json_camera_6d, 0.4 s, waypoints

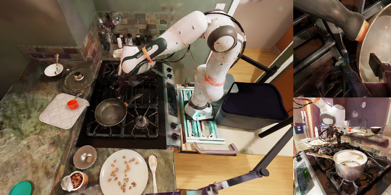R -169 7 934, -23 85 47, -42 35 -84, 39. Camera 878, 0 -57 -82
{"arm": {"position": [-0.169, 0.007, 0.934], "rotation": [0.877, 0.394, -0.276, -0.421, 0.349, -0.837], "gripper": 0.039}}

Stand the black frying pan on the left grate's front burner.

{"arm": {"position": [-0.179, 0.024, 0.945], "rotation": [0.879, 0.392, -0.270, -0.417, 0.360, -0.835], "gripper": 0.034}}
